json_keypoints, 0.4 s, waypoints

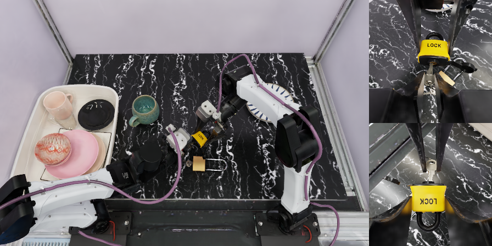R 238 -25 177, -52 71 -47, 77 63 10, 47. L 206 20 184, 67 -69 -26, -73 -67 -10, 18. Camera -176 11 962, 51 2 -86, 1 -100 -2
{"right": {"points": [300.7, -110.3, 233.2, 212.1, -46.0, 173.7, 263.5, -3.6, 180.7]}, "left": {"points": [125.1, 103.4, 215.2, 192.2, 7.6, 182.3, 219.8, 33.1, 186.2]}}

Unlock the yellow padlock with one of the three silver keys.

{"right": {"points": [301.2, -110.2, 233.5, 229.4, -32.1, 176.3, 247.3, -17.4, 178.7]}, "left": {"points": [134.9, 89.9, 212.8, 209.9, 1.3, 180.9, 224.3, 15.0, 183.0]}}
